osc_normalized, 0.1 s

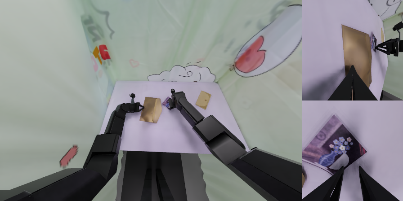R 518 -161 16, 9 -11 -99, 16 -98 12, 37. L 505 92 20, 31 -73 -61, -22 -68 70, 0. Base. Camera 218 27 629, 50 0 -87, 0 -100 0

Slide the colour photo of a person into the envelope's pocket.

[-0.026, 0.007, 0.000, -0.002, -0.004, 0.026, 0.26, 0.000, 0.000, 0.000, 0.000, 0.000, 0.000, 1.00, 0.000, 0.000, 0.000]
